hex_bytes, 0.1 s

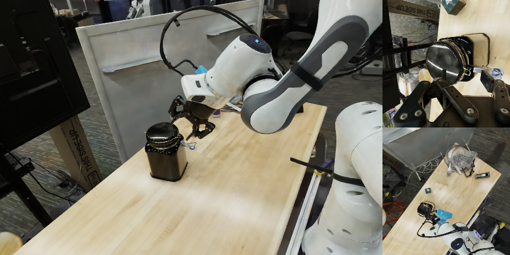R -61 406 558, -55 80 25, 72 61 -34, 61. Camera 599, -4 58 81, 100 6 0

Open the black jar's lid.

7F57DC82C7FA8068024BE
